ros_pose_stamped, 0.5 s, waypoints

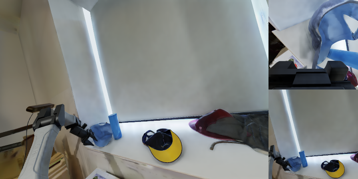R 359 357 47, 61 -5 -79, 70 -44 57, 37. Camera 38 -399 354, 80 60 2, 58 -77 -26
pose: {position: {x: 0.3594, y: 0.3570, z: 0.0473}, orientation: {x: 0.806, y: 0.493, z: 0.265, w: 0.190}}
gripper: {position: 0.0366}

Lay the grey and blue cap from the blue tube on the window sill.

pose: {position: {x: 0.3084, y: 0.3476, z: 0.1319}, orientation: {x: 0.817, y: 0.479, z: 0.249, w: 0.205}}
gripper: {position: 0.0556}
